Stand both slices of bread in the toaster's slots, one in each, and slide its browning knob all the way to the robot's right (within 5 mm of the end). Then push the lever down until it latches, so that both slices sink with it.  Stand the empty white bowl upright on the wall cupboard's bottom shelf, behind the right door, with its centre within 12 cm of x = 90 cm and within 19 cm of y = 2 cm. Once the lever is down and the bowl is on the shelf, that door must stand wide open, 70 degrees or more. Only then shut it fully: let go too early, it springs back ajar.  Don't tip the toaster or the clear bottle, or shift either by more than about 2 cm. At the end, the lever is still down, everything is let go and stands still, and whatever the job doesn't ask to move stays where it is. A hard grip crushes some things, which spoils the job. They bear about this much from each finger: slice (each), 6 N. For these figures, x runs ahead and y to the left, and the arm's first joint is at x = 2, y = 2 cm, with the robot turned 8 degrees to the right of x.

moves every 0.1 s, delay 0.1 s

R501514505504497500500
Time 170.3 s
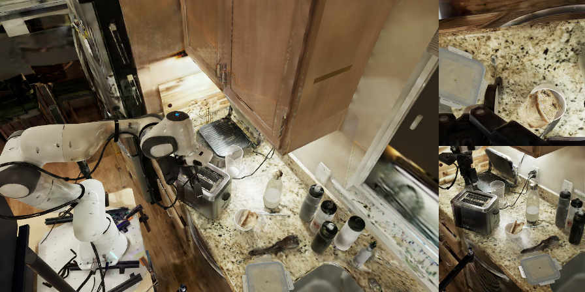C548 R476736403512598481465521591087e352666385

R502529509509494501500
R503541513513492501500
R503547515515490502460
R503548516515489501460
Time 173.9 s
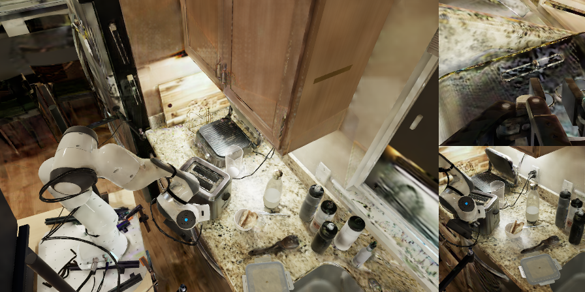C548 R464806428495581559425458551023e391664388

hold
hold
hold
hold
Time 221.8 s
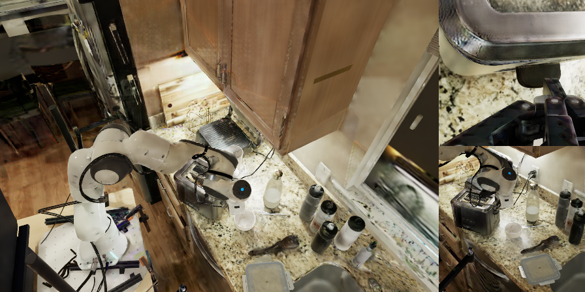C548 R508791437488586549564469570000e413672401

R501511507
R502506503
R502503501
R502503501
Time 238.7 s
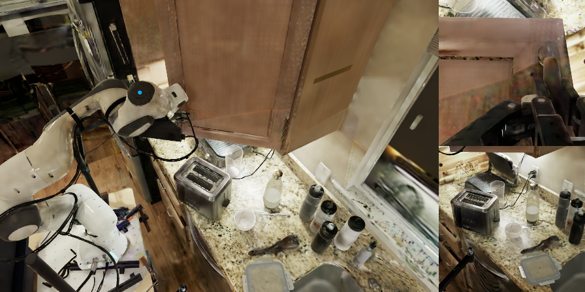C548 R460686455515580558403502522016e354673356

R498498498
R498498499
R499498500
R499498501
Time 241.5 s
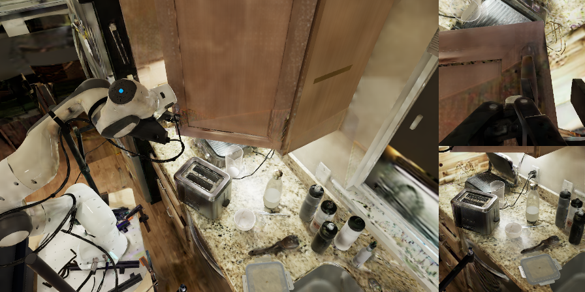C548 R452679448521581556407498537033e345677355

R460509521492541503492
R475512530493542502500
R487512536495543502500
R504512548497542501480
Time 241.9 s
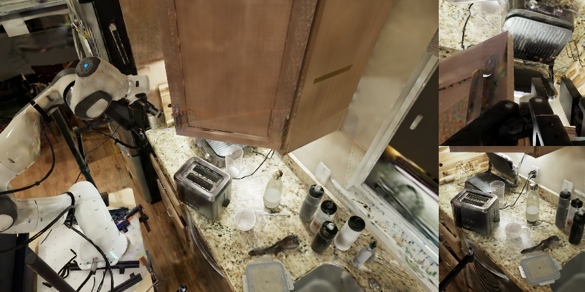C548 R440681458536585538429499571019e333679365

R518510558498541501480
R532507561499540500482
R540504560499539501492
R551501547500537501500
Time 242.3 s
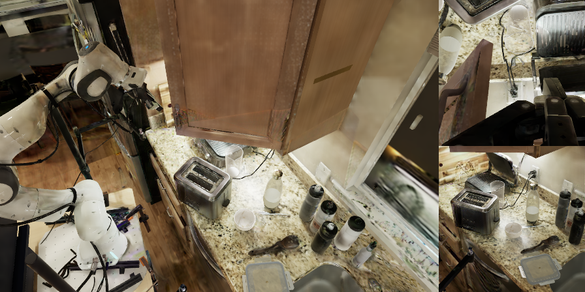C548 R442687473547586517465501594000e331676383

R558499534501536501500
R562497520501534501500
R562497511501533501500
R548495503501525501500
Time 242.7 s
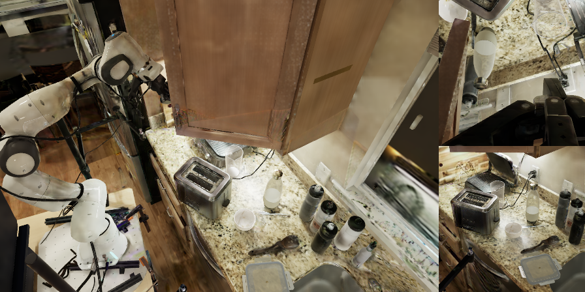C548 R459691481551586498502501600000e342669400

R534494497501518501500
R517492491501511501500
R506491487500506500500
R499492484500503500500
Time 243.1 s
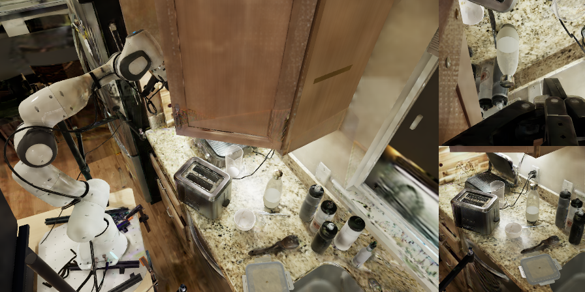C548 R471692479549587490520500598000e352666406

R497493481
R494494475
R491497472499499499500
R488498465498496499500
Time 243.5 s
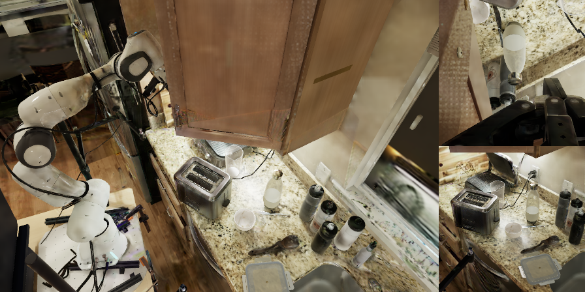C548 R472691475549587489523499597000e351667406

R485498461499494499500
R484498455500491498500
R484497450501490498500
R486498442501488497500
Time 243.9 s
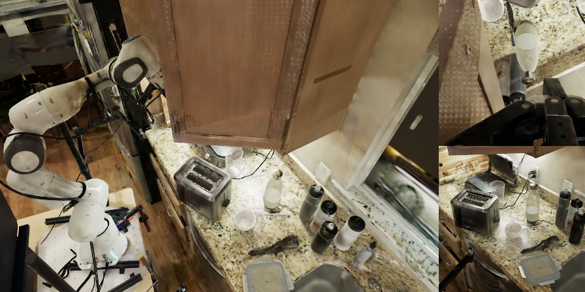C548 R470691463549586489521501598000e344669402

R488499437501488497500
R491500433501487496500
R493501431502486496500
R498502429502485496500
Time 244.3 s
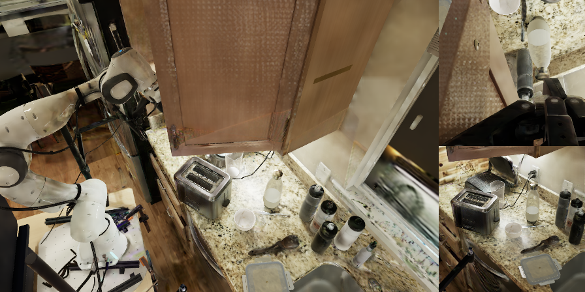C548 R468690444551585492512502599000e334673394

R501503428502484496500
R507503429501484496500
R511503431501484496500
R517502435500485496500
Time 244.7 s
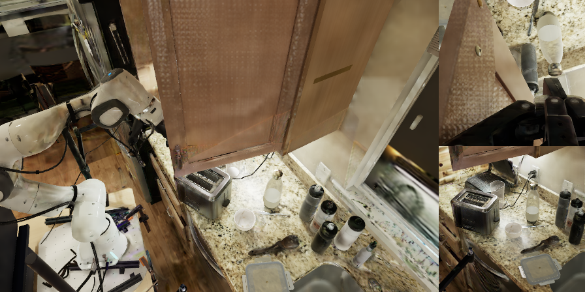C548 R470690421554584500501500600000e327677386

R521502438500485495500
R524501447500486496500
R525501454499487496500
R525499461499488496500
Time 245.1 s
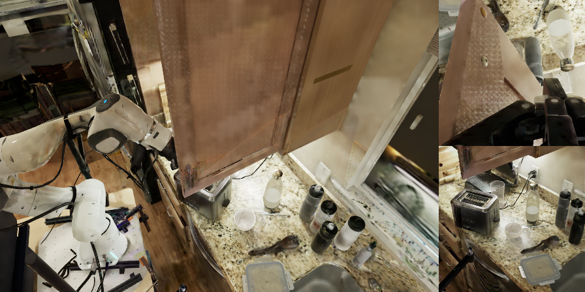C548 R476691401556583507490499599000e327678380

R527499466499489497500
R521498479499491497500
R515496490498493498500
R510494499498495498500
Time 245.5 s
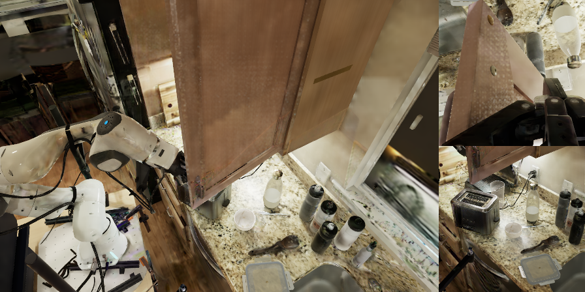C548 R481692390557581512483498598000e329678376

R507493503498496498500
R506492503498497498500
R506493502498497499500
R505494501
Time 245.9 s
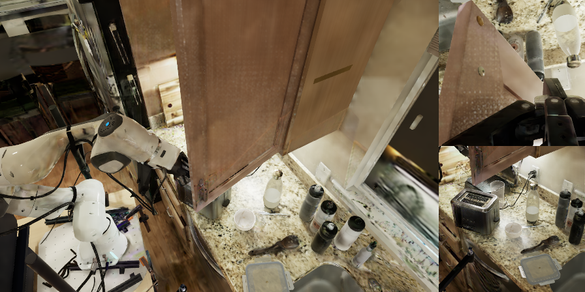C548 R482692390557581512481499598000e330677375

R504496500
R503499499
hold
hold
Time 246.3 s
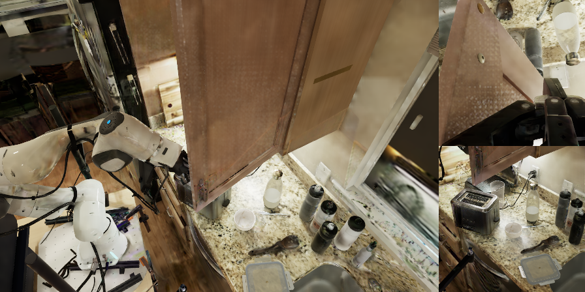C548 R483690390558581512479500598000e331677374

hold
R498500500
R498500500
R498500500
R498500500
R498501500
R498501500
R498501500
R498501500
R498500500
R498500500
R498500500
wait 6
R497503524497498502500
R493505546493496505500
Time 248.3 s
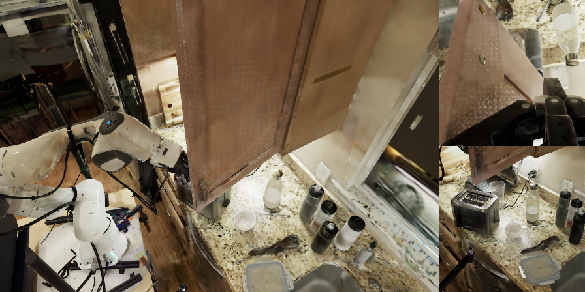C548 R483691390557581512479500598000e331676374

R491506566490495507500
R492507575489495508500
R495506576488496508520
R498506574488496508520
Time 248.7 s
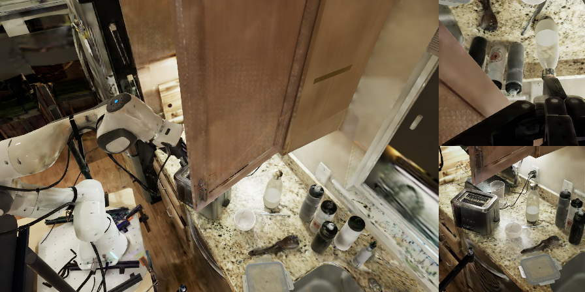C548 R478693409551586509471508595001e333675376

R501507572489496508518
R503508571489496508509
R510516564492496508500
R517524559494495507500
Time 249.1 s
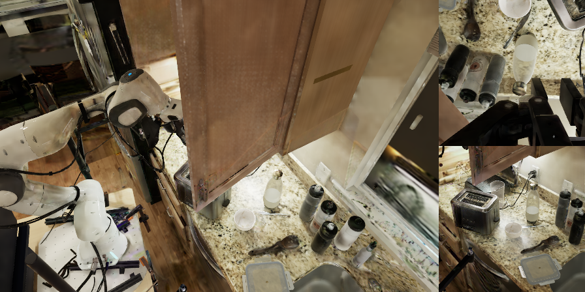C548 R476696430544590502463516592020e341670381

R529540548499494505500
R539552540503493503500
R548564534507492501500
R551573529510490500500
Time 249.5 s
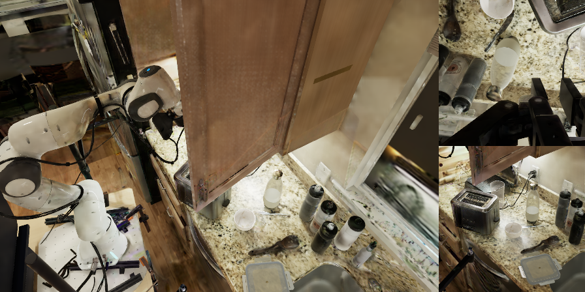C548 R483706444540592502456517588020e352666385

R550578526512489500500
R549579525512489500500
R548577525512489500520
R548576526512489499520
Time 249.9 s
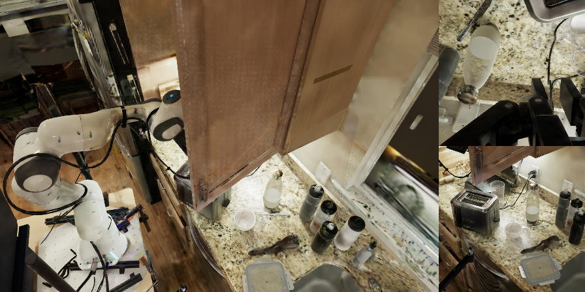C548 R497728451539591515447509584020e365663388

R549576525512489499518
R551577524512489499509
R550575517511491498500
R551572511509493497500
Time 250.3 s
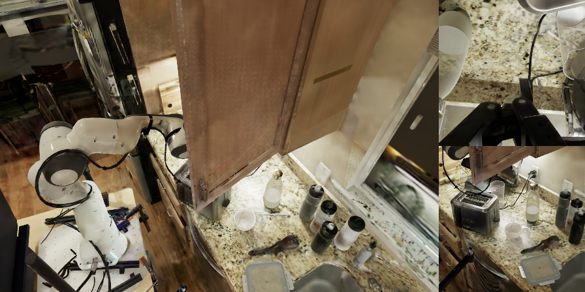C548 R509751458536588531437499578040e382663394

R549565499507496497500
R547560490506499496500
R543554476505502496500
R539551465504505496500
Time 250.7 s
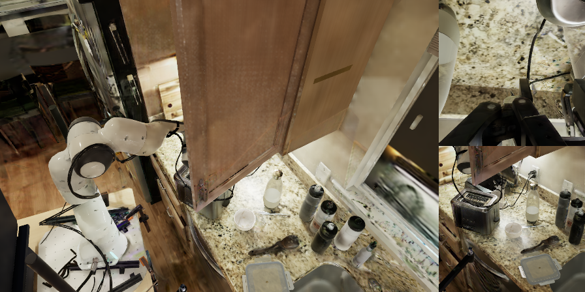C548 R518769459534585540433493573040e396666402

R534546450503509496500
R529543440502511496500
R524541432501513497500
R521539429500514497500
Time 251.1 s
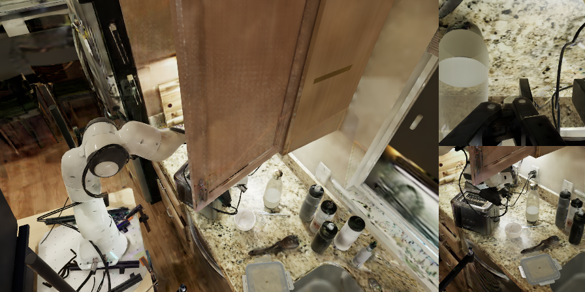C548 R526784446538582542437490577040e406670405

R518539427500515497500
R516540426500515498500
R515542425499515498500
R515542424499516498500
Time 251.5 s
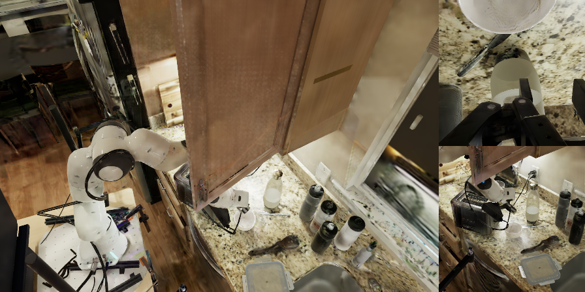C548 R529794427544581539446490584040e412672403

R512532444499512498500
R510521464498508499500
R507512482498505500500
R505506491499504499500
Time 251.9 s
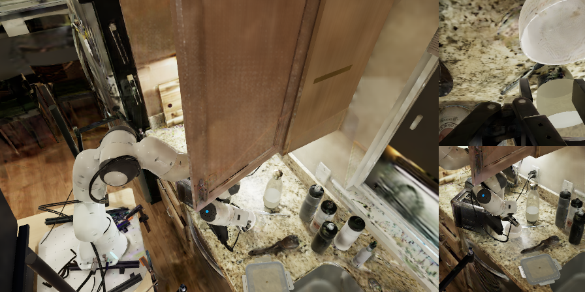C548 R531802412548580535454490588040e418675401

R504505491499504500500
R502506490499504500500
R502506489498503500500
R502505491498503500500
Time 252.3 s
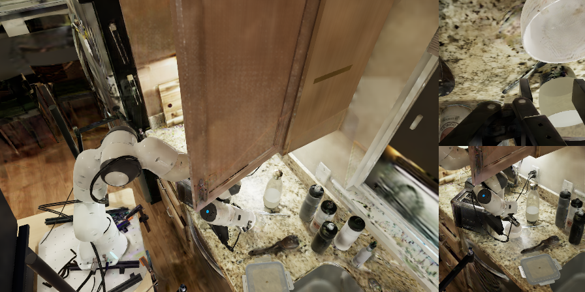C548 R532802412549580534455490589040e418676402

R501503494
R501501497
hold
hold
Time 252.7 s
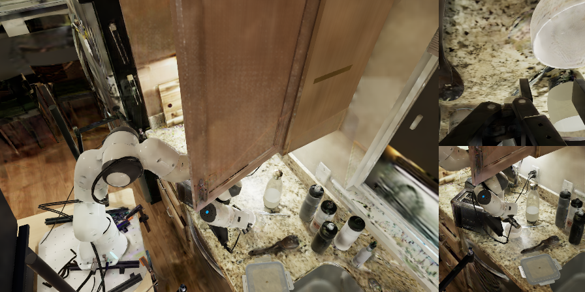C548 R532804410550581532457491590040e419676401

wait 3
R503514503
R508527506
R511538507
R514542506
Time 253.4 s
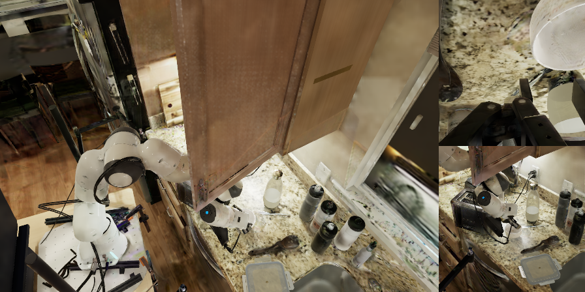C548 R532805411550580532457491590040e420677402

R514537505
R513530504
R512523503
R510517503
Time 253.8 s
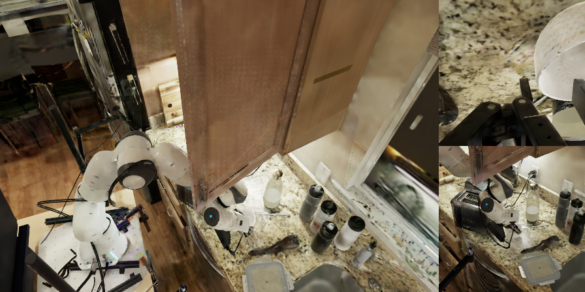C548 R535817413549581532457491590040e428684404

R508512502
R507510501
R506509501
R505509501
